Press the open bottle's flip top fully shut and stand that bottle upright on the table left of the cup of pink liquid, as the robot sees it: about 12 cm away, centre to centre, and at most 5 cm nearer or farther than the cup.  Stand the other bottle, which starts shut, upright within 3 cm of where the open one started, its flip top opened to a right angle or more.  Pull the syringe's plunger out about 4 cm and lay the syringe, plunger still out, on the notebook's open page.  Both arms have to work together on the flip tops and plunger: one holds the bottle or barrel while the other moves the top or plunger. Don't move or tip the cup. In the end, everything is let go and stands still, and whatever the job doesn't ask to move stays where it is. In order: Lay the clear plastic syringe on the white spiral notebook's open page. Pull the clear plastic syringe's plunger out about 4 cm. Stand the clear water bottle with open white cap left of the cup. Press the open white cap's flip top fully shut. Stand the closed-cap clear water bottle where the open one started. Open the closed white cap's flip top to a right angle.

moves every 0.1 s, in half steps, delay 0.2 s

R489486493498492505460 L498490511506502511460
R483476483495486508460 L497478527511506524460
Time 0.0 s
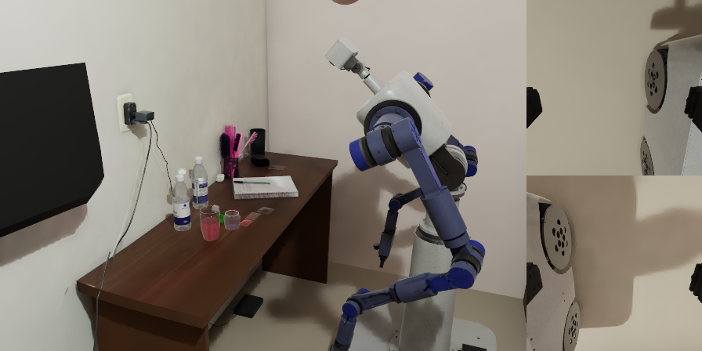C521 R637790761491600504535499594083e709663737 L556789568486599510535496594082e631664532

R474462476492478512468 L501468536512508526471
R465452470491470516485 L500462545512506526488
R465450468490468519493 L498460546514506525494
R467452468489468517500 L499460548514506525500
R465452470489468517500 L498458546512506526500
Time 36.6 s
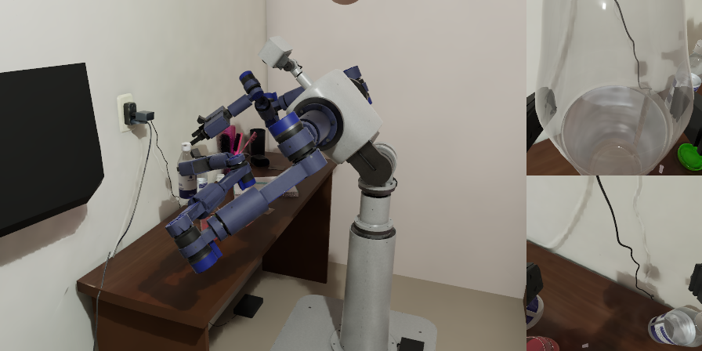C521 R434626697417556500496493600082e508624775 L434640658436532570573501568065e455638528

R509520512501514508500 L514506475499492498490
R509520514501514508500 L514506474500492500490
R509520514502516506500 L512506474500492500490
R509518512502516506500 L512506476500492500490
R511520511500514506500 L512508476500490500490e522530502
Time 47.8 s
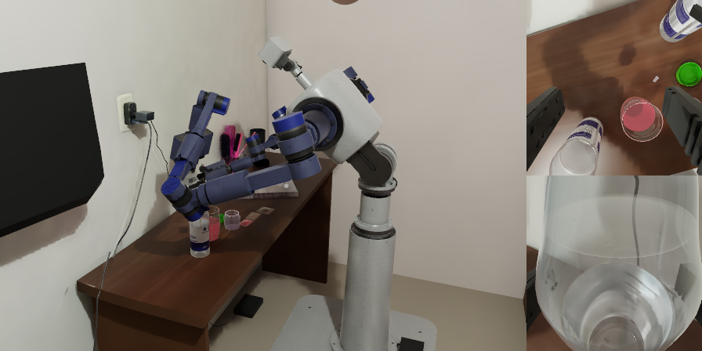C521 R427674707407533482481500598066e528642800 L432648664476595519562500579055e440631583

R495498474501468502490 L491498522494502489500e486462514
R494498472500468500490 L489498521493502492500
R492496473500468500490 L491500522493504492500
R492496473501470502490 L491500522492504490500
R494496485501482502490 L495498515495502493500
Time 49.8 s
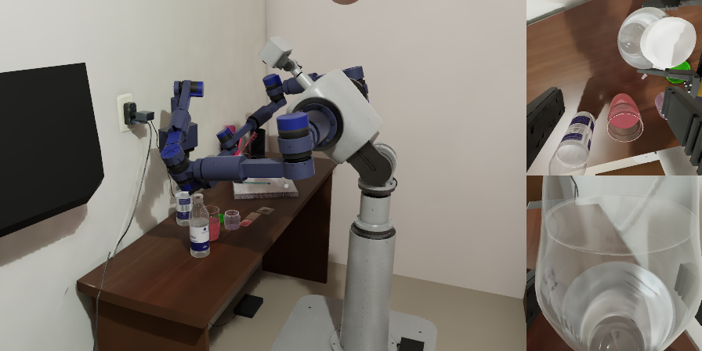C521 R424674689441533427422499562066e514607803 L424648678496600504563499578055e437613599

R499498492 L500500504
R500498494500496500490 L500500506497502499500
R500498494500494500490 L501498504
R500498494500494500490 L502498506499502498500
R500498494500494500490 L500500504
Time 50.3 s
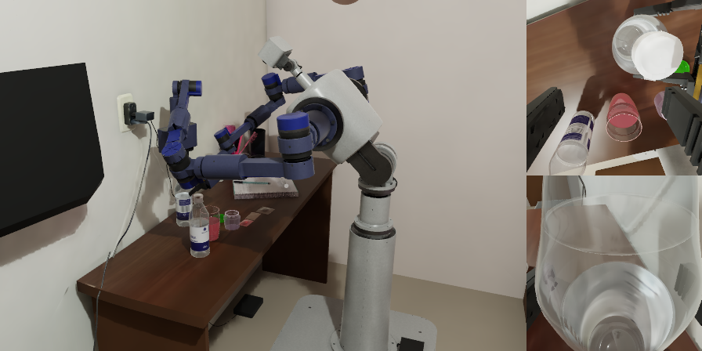C521 R424674688444533424420499559066e513606802 L424649679498600502563499577055e438612601

R498498494 L500500504499502496500
R498498494501496502490 L501498504
R500498494500494500490 L502498506
R500498494 L502500506
R500498494500496500490 L501500504499502498500
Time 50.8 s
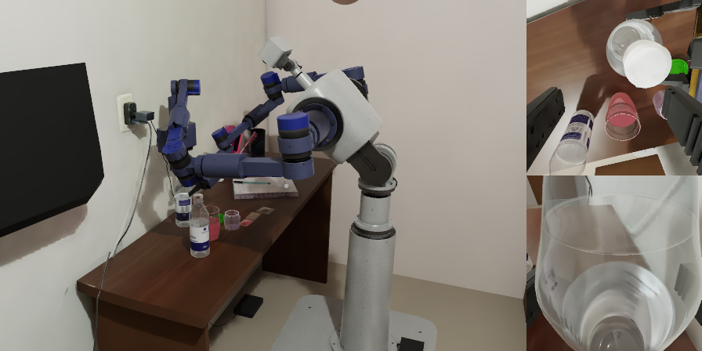C521 R424674687447533422417499556066e511604800 L423649680500600501563499577055e438611603

R498500494 L501498504
R499498496
hold
hold
hold
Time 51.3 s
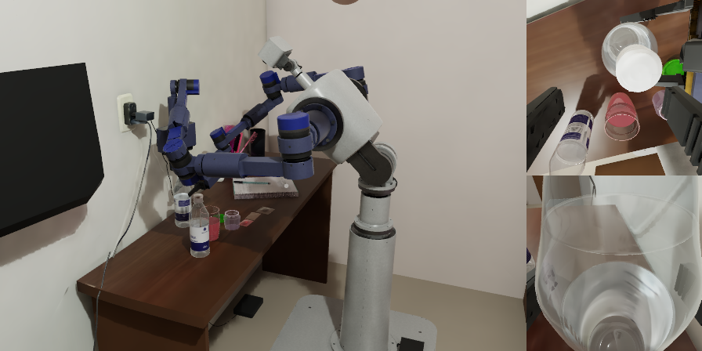C521 R423674686449533421416499554066e510603798 L423649681501600501564499577055e438610604

hold
R499502496500496500490 L499502503497500497500
R498504494500494500490 L498504505
R499506492 L496504508
R499504492500496500490 L496504508499500496500
R500504494 L498502505
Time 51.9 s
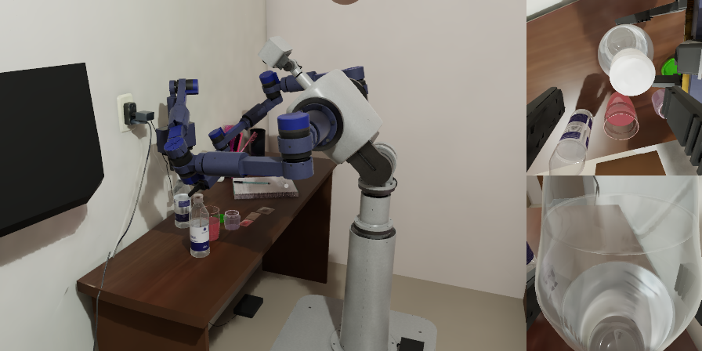C521 R423674685451533419414499552066e510603797 L423649682502600500564499577055e439610605

R500504494500496500490 L500502504
R500504496 L499502503
R500504496 L501504502
R501504497 L500504500
R501504497 L500504500
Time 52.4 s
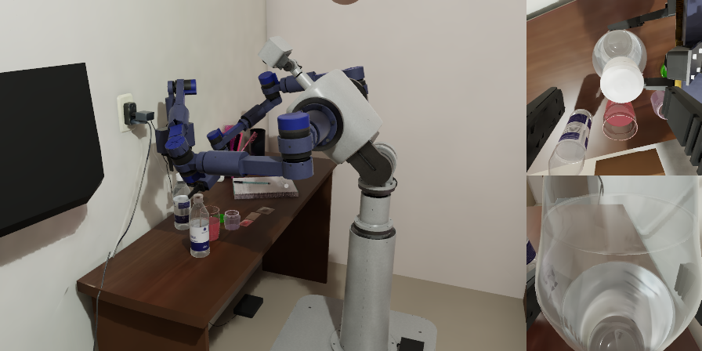C521 R423675683453533418413499549066e509604795 L422650683504600499564499577055e439609607

R499504498 L500506500
R499506498 L500506500
R499506496 L500504500
R499506498 L500504500
R501506497 L500504500
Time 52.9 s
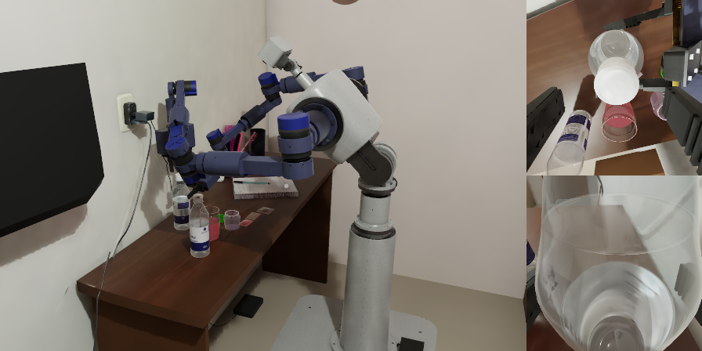C521 R422675683453533418413500550066e509604794 L423651683504600499564498577055e439610607

R501506497 L501506502
R501506497 L501506502497500499500
R499504498
hold
hold
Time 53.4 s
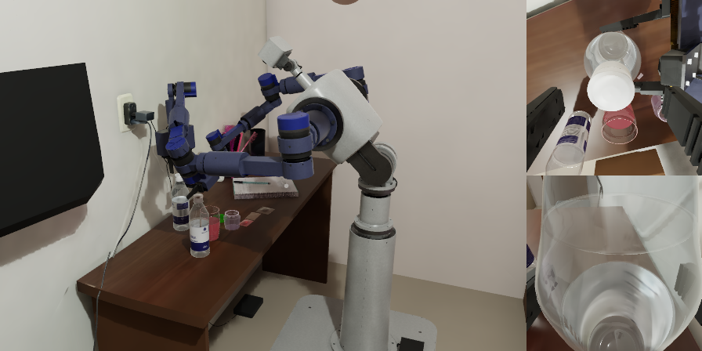C521 R422675682453532418413500550066e509605794 L422652684504600498564499577055e439610607

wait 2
L499508496
L498516494
L500518496
L501516497
L499514498
L499512498
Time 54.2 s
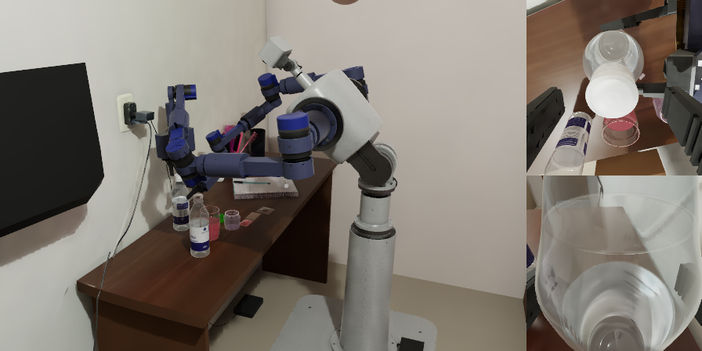C521 R422675682453532418413500550066e509605793 L422655683504600498564499577055e440612607

L500506500500500500460
L500502500500500500460
L500502500500500500460
L500500500502500499471
L500500500500500500471
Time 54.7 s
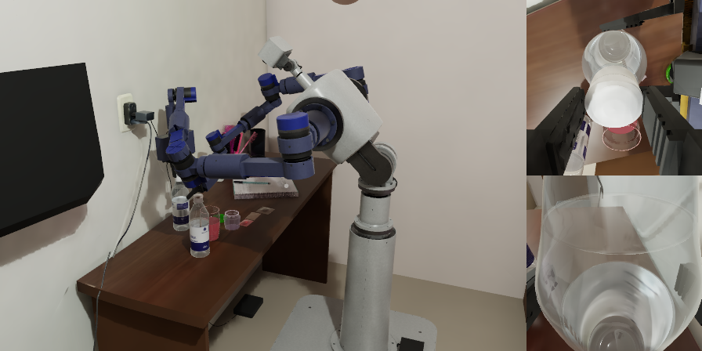C521 R422675682453532418413500550066e509605793 L422657683504600498564499577031e440613606

L500500500500500500471
L500498500507500508490
L502496499512500515490
L501494497519502521490
L501494497523502528490
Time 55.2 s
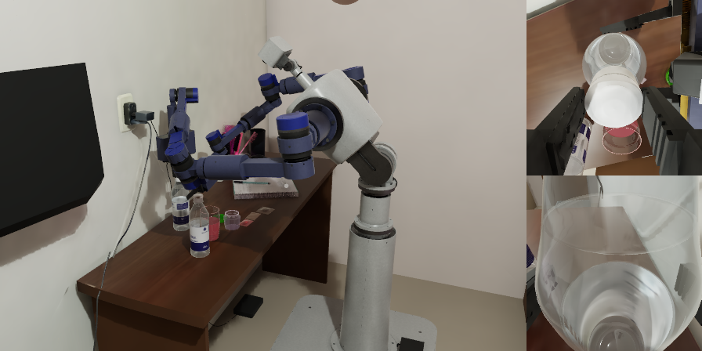C521 R422675682453532418413500550066e509605793 L422656683498600502564499577031e439616602

L501496497525500531490
L501496497526500531490
L500496496526500529490
L500498496524500529490
L500498496525500531490
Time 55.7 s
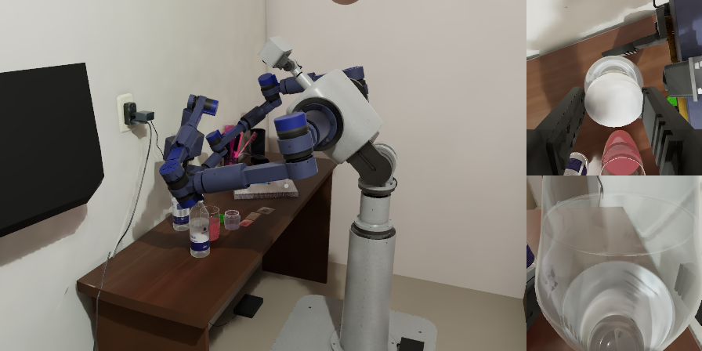C521 R422675682453532418413500549066e509605793 L423655683475594522564499577031e438624589

L502496495525500531490
L502498495524500529490
L502498493524500529490
L504498492525500531490
L504498494525502531490
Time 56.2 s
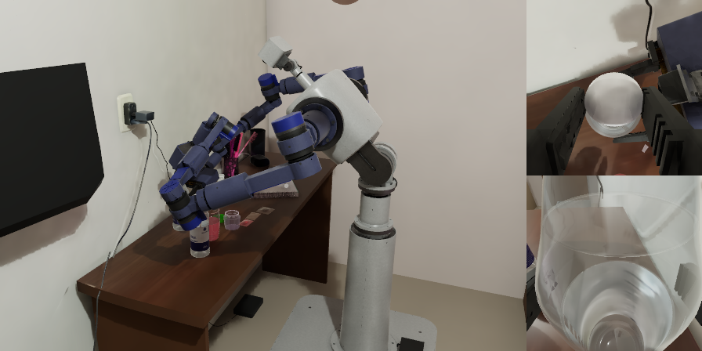C521 R422675682453532418413500550066e509605793 L423654682450576543564499577030e441634575

L504500492525502531490
L504500492525500531490
L504500492524500529490
L504500492522500530490
L504502492522500530490
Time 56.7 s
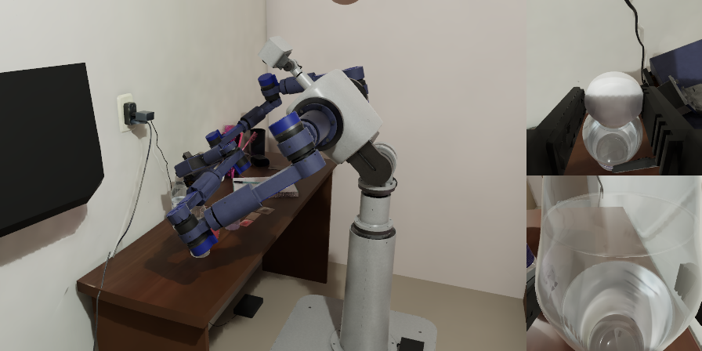C521 R422675682453532418413500549066e509605793 L424653681432543559565499576031e449646560

L505502492521500528490
L504502494513500518490
L502502495511500517490
L502500495514500520490
L502500495515500522490
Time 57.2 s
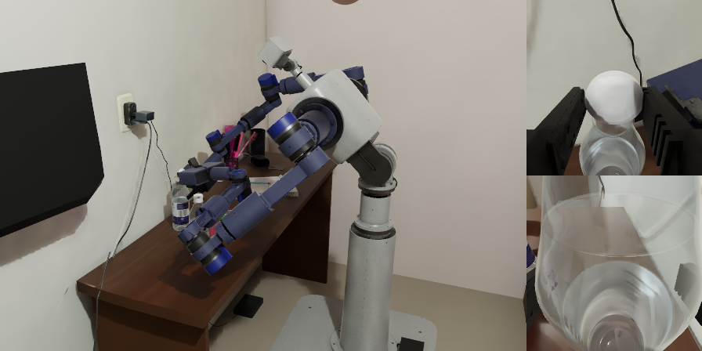C521 R422675681453532417413499549066e509605793 L426653680425519564565499576031e456653551

L501502497507500512490
L501502497507500512490
L502500495513500517490
L502500495513500518490
L503500497509498514490
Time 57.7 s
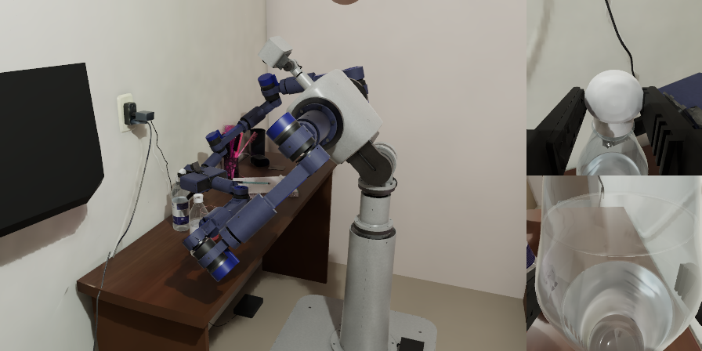C521 R422675681453532417413499549066e509605793 L426653679424498565565499576031e461657548

L503500497510498515490
L500500496511500519490
L502500495513500518490
L502500495509498514490
L501500497508498514490
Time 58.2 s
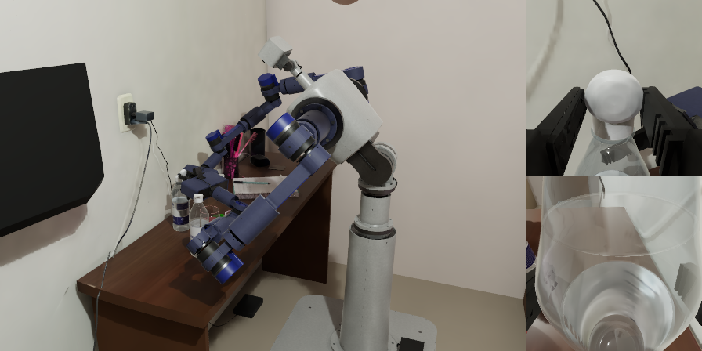C521 R422675681453532417413499549066e509605793 L427653679425481564565499576031e463659548

L501500497510500515490
L501500497507500512490
hold
hold
hold
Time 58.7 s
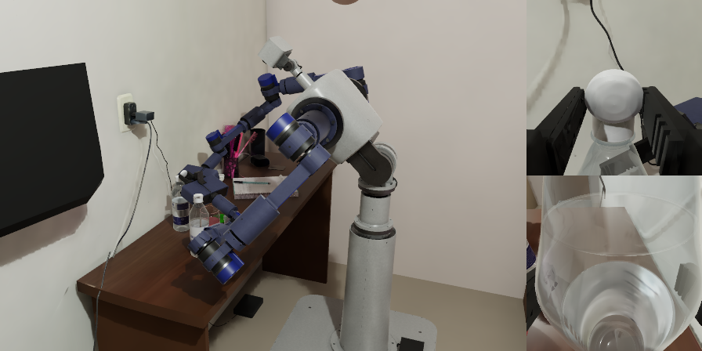C521 R422675681454532417413499549066e508605793 L427653678428468561565500576031e463660550

hold
R500500500500500500514 L499498498500498500526
R502500499500500500511 L499498498500500500526
R502500499501500502508 L500500500502500499520
hold
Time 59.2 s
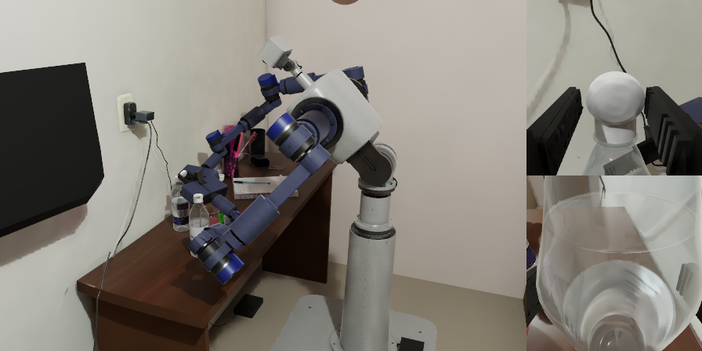C521 R422676681454532417413500549073e509605793 L427653678427468561564501577043e463660550

hold
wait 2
R504490509 L504488499499498496500
R509478518 L509478496495496491500
R516458532 L517462494491492486500
R522444543 L523448493489488481500
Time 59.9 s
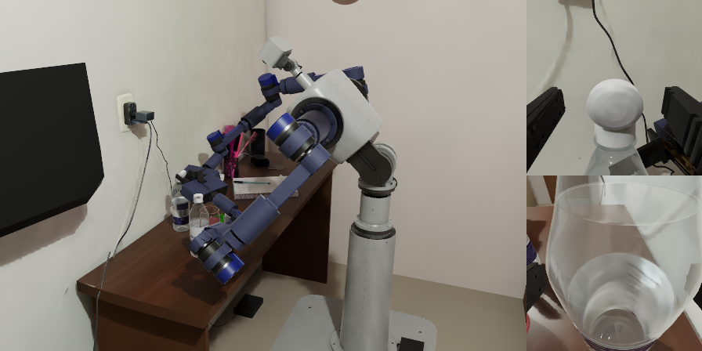C521 R424675682453532418413499549077e509604795 L427651677426470560563501578055e464660550

R523440551 L525444493490486478500
R523442551 L528444494490486478500
R524440549 L528444494488486479500
R524440549 L528444496490488480500
R519452540 L523454498494490483500
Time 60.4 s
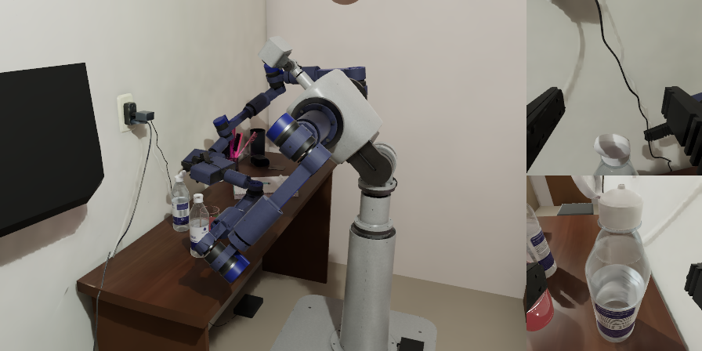C521 R429661693454532417413499549077e514592807 L433637675416490553553501585055e466664557

R514462531 L516464498493492488500
R508480516 L508482499497496493500
R502494506 L503494501
hold
hold
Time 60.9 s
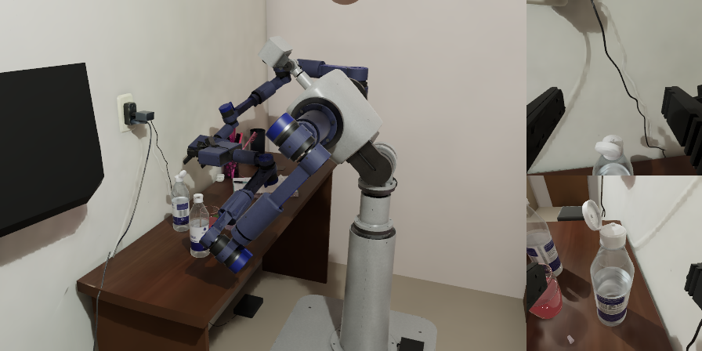C521 R433651701453532418413498549077e520583814 L438628675412502547547500588055e468666571

hold
hold
hold
hold
hold
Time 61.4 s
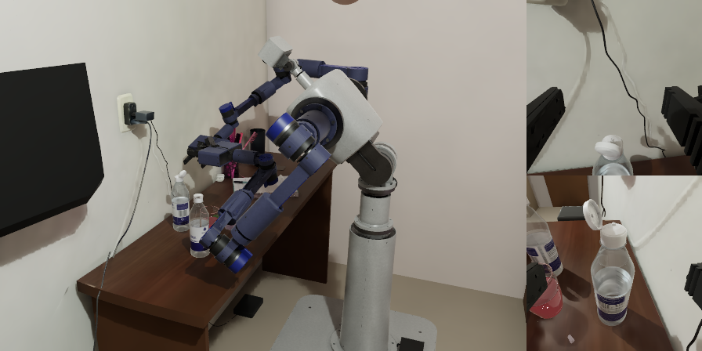C521 R433651701453532418413498549077e520583814 L438628675412502547547500588055e468666571

hold
hold
hold
hold
hold
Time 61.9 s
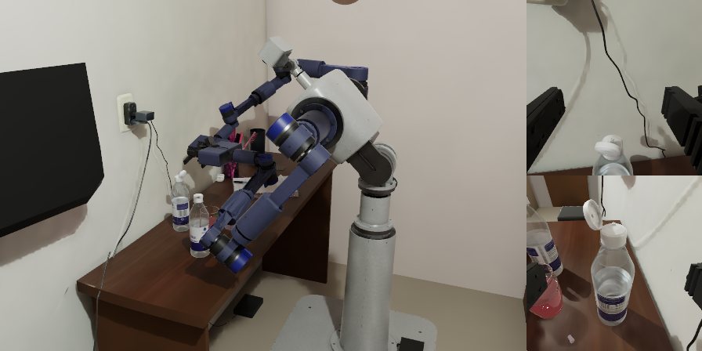C521 R433651701453532418413498549077e520583814 L438628675412502547547500588055e468666571

hold
hold
hold
hold
hold
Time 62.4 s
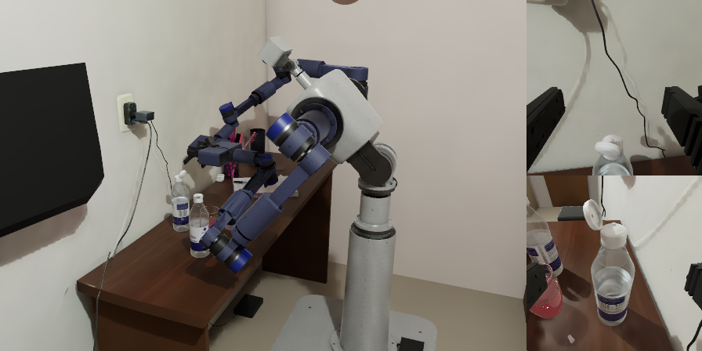C521 R433651701453532418413498549077e520583814 L438628675412502547547500588055e468666571

done
